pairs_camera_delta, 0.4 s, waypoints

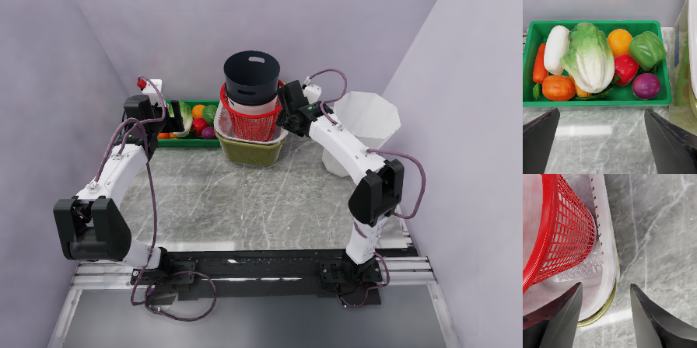R 102 -177 837, 11 -30 95, 91 42 3, 51. L -322 -193 816, -3 -61 79, 100 -1 3, 89. Camera 864, 2 -51 -86

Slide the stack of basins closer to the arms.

R: position x=-2 y=+7 z=+3 rotation rx=-0.5 ry=+1.0 rz=-0.2 grip=+1 | L: position x=+0 y=+0 z=+0
